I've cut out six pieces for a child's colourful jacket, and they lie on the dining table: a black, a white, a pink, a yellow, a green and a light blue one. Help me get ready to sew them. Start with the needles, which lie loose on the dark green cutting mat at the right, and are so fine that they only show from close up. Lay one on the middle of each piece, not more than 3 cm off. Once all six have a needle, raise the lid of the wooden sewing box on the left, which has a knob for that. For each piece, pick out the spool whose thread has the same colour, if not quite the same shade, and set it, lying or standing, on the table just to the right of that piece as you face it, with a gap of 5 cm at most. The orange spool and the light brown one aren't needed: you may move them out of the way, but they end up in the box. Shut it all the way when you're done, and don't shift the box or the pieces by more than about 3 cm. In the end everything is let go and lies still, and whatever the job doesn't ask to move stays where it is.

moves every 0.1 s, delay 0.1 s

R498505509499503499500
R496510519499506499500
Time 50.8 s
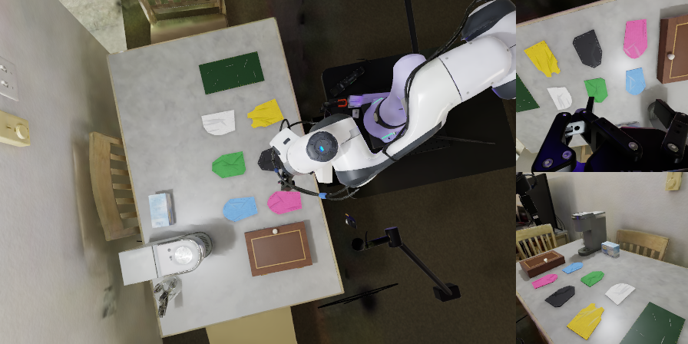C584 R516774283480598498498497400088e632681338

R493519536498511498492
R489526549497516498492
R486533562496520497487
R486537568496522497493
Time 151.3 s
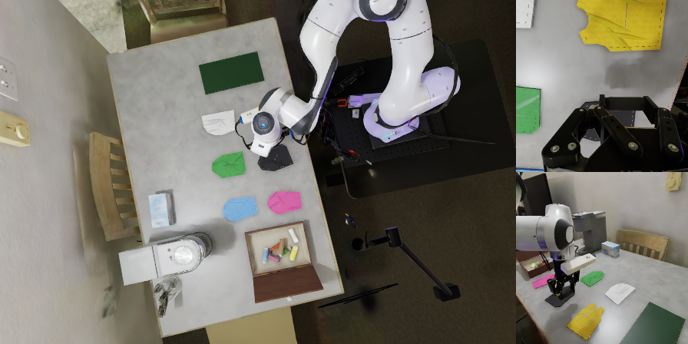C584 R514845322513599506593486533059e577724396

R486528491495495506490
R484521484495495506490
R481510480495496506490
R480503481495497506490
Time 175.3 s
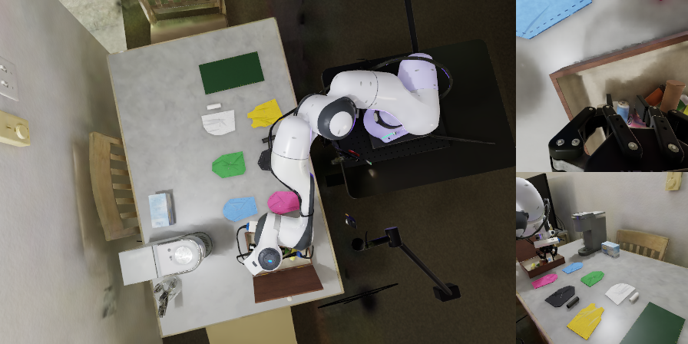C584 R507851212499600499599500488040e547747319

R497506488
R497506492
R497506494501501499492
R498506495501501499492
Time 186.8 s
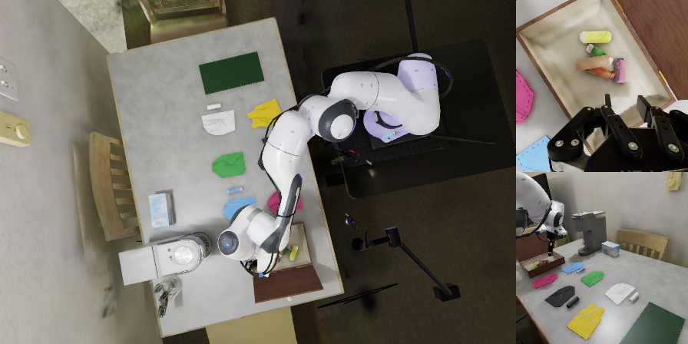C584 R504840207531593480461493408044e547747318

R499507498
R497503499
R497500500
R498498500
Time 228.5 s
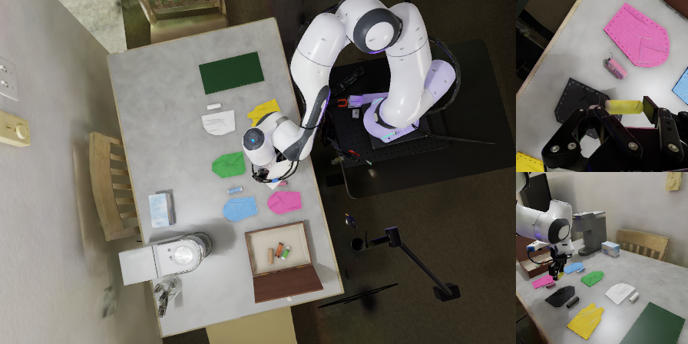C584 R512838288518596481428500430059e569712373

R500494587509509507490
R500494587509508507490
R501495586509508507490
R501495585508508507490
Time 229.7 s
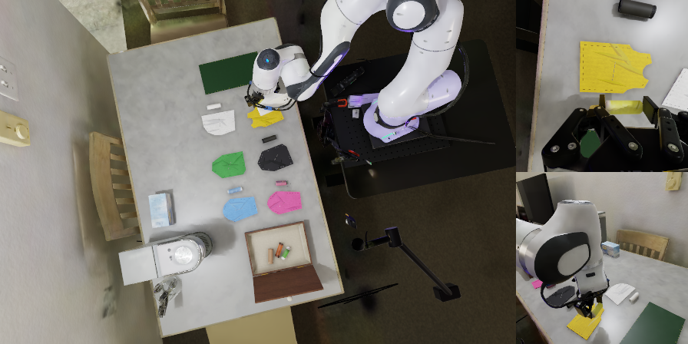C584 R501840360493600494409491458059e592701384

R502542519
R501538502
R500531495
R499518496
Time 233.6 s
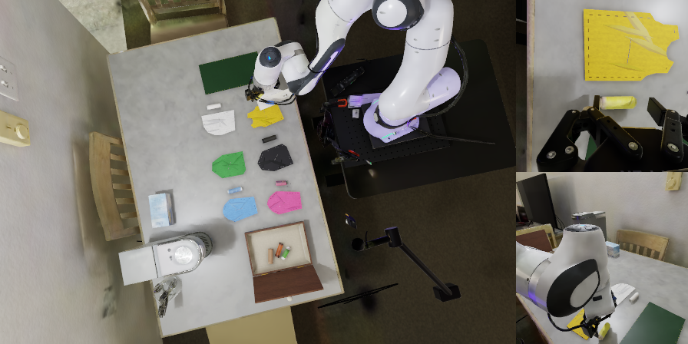C584 R500848366492600496408491461073e588705387

R513462447498491493500
R515479432497489491500
R513491425495489491500
R510497423494489491500
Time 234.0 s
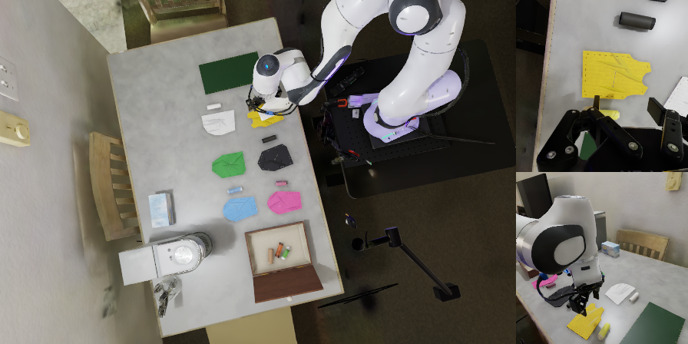C584 R504837350498600495411496456073e592698380

R507500421493490491500
R504500418492490492500
R501501416491491492500
R499500415490492491500
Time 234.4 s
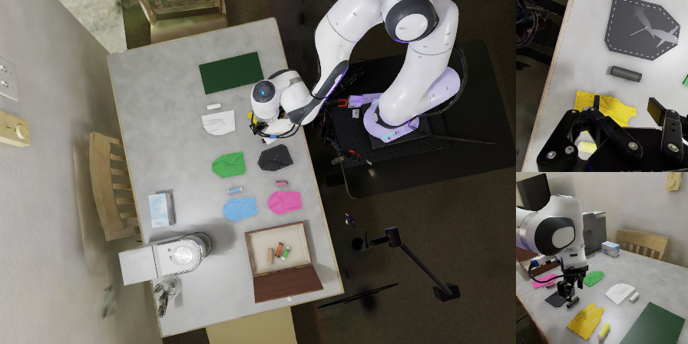C584 R509837328508599493416502445073e586699376

R498501414490493491500
R498501412489493490500
R498501412489493490500
R499502412489493490505
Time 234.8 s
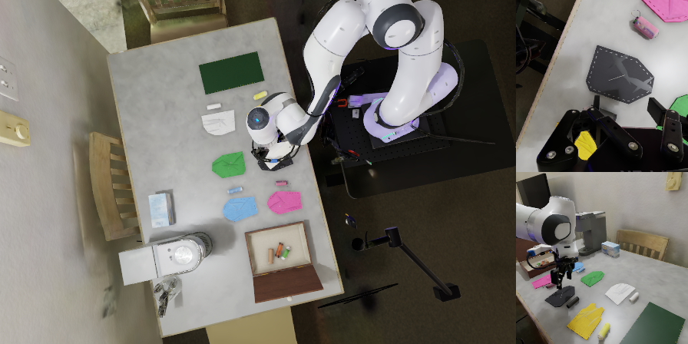C584 R512837302517598489423506436073e575704372

R499503412488494489505
R500504412488494489505
R500506413489494489500e454544476
R500507413489494489500e455546471
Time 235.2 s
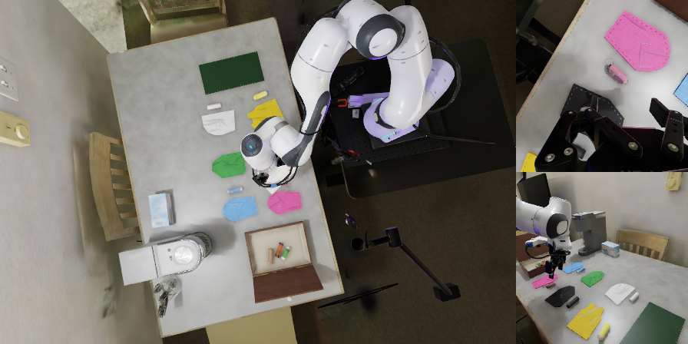C584 R514836280524596484429506430078e566711367

R500508413489494489500
R500508413489493488500
R500508413489493488500
R500509414488493488500
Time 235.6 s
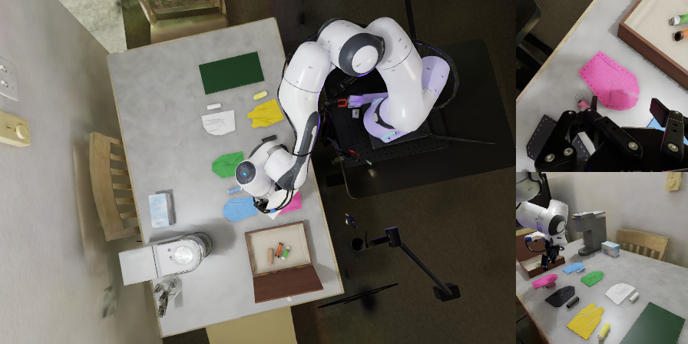C584 R518836253534592479436506423079e555722356

R500510414488493488500
R501511414488492488500
R501512414488492488500
R502516421488493489500
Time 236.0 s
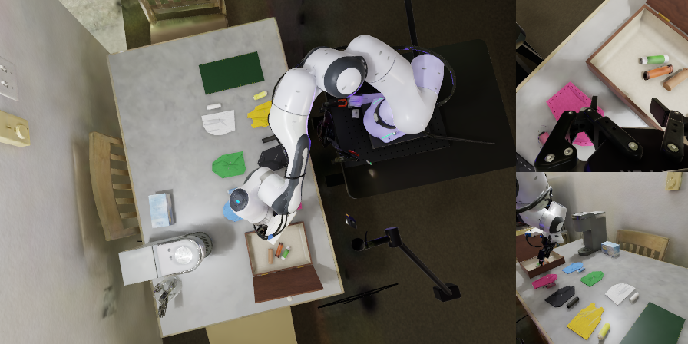C584 R520836232541587475442504419079e549732344

R504520427489494489500
R504525447492496491500
R504528463494498493500
R500524480496499495500
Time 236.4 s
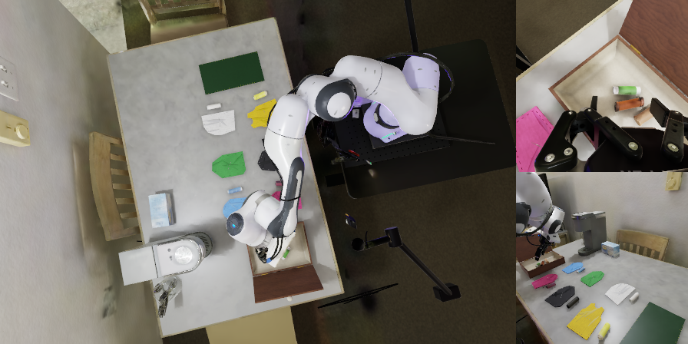C584 R524838212548583471447501415079e545743331

R497518491497500496500
R494512496497500497500
R493510498497500497500
R495510498498500497500
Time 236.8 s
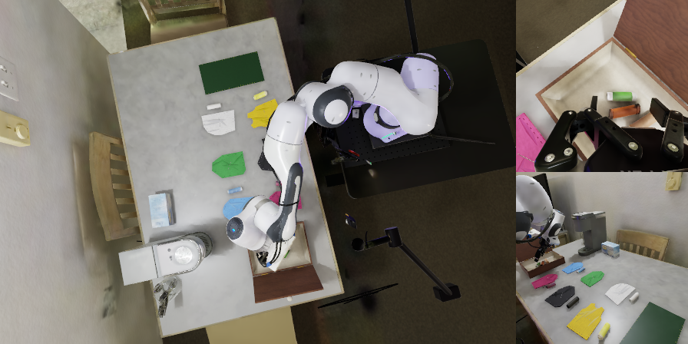C584 R524841209550582470447501415079e545747328

R497510498498500497500
R498510498498500497500
R499508497
R500504498
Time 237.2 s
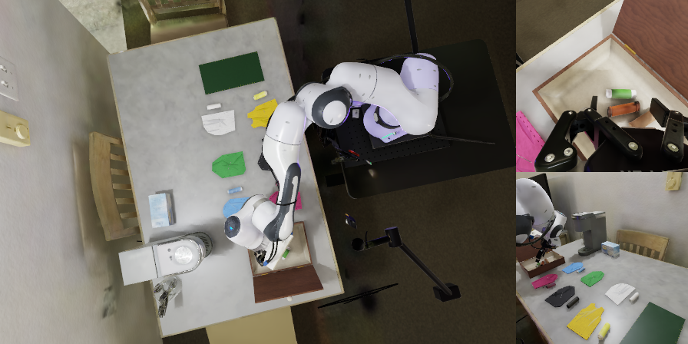C584 R523843209551580469447501415079e545748328

hold
R500498499
R500497500
R500498501
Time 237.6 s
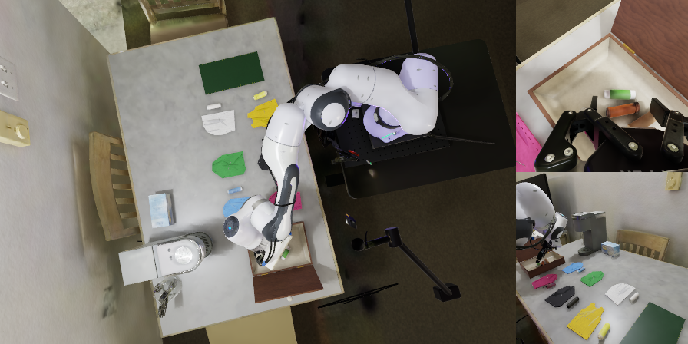C584 R523844208552579468447501415079e544750327

R500498502
R500498502
R500498502
R500498502
R500498502
R500498502
R500498502
R501499502
R501500502
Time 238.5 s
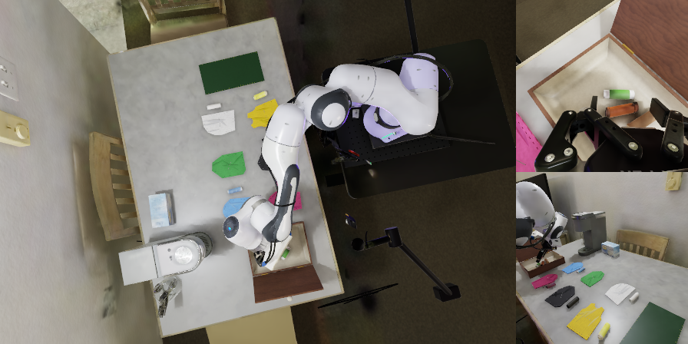C584 R523844208552579468447501415079e545750327

R501500502
R502501502
R502501502
R506505500
R510510499
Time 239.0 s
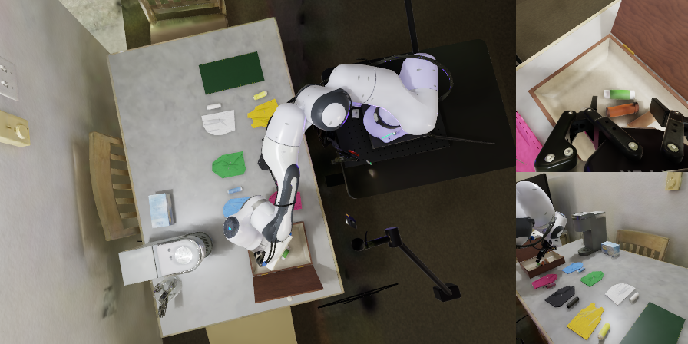C584 R524844208552579469448501415079e545750327

R512515497
R513519494
R510520491
R509519489
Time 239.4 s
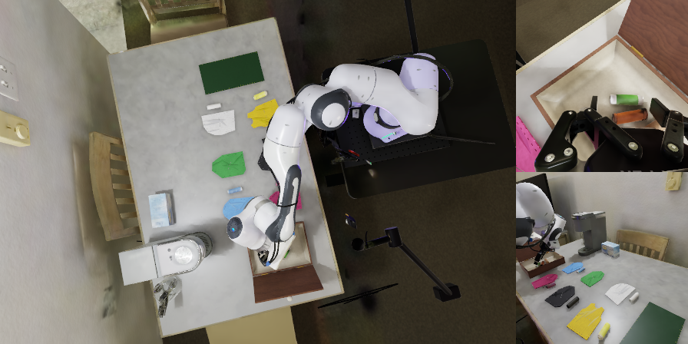C584 R527847209553579470449502414079e544750327

R506518487
R505516486
R503514486
R502513487
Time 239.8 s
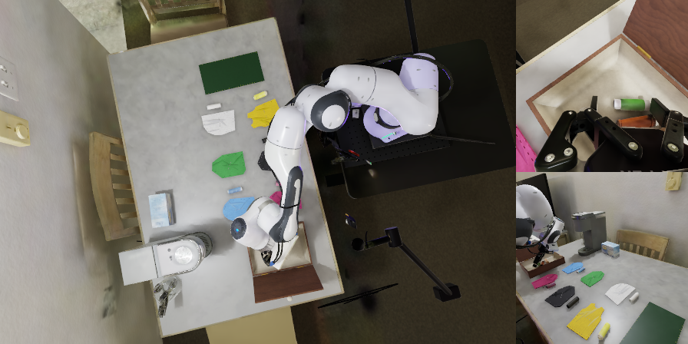C584 R530850208553579471449502414079e545750327

R500511488
R499510489
R498508489499502501492
R498508489499502501492
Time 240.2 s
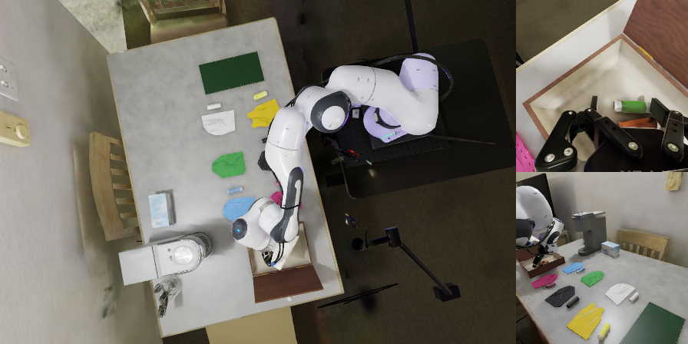C584 R530851208553579470449502414077e545751326

R499509490499502501483
R501510492500501500489
R501510493500501500460
R504512496501500500460
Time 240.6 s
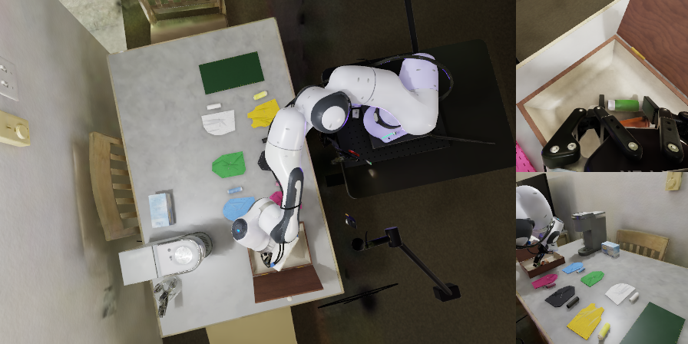C584 R529850206552580469448500415060e545751326

R503512497501500500460
R504513499501500499460
R502515500501501500460
R502516500501500500469
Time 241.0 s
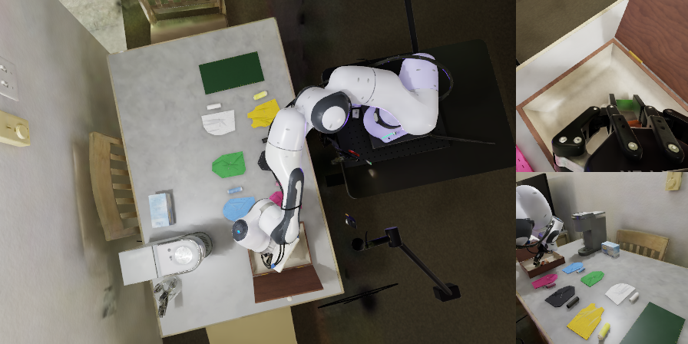C584 R530849205552579468448500415022e545750326

R502516501501500500478
R502516501501500500488
R501516501
R501516501
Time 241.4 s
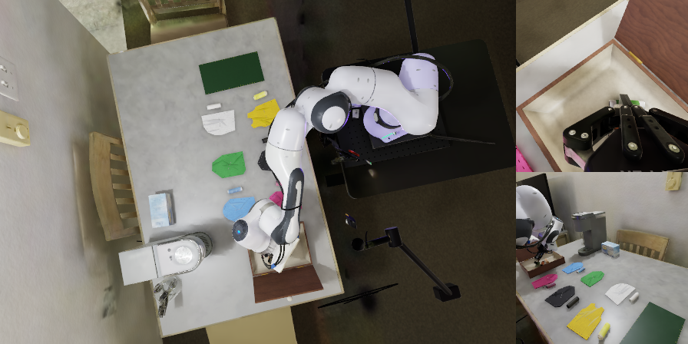C584 R530849205552579468448500415000e545751326

R501516501
R501516501
R501516501
R501516501
R501516501
R501516501
R501516501
R501516501
R501516501
R501516501
R501516501
R501516501
R501516501
R501516501
R501516501501500500540
R501516501501500500540
R501516501501500500540
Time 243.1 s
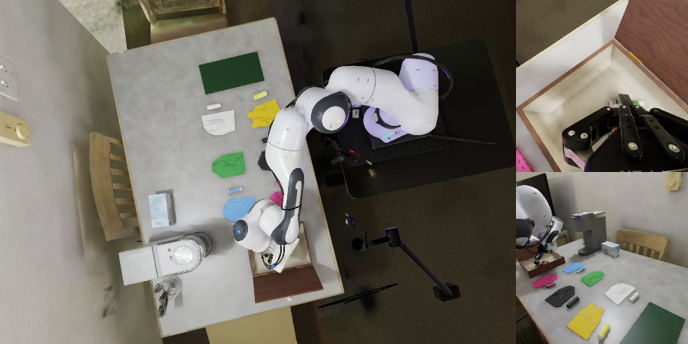C584 R530849205552579468448500415007e545751326

R501516502501500500540
R500516502501500500540
R500516502501500500540
R499515502501500500540
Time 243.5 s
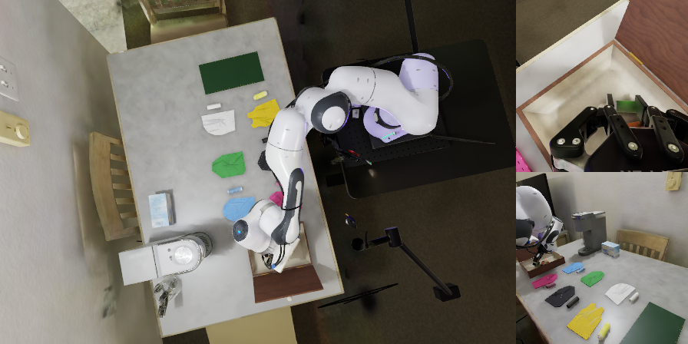C584 R530849205552579468448500415042e545751326

R499514502501500500535
R498513501501500501527
R497512501501500501518
R497510500501501501509
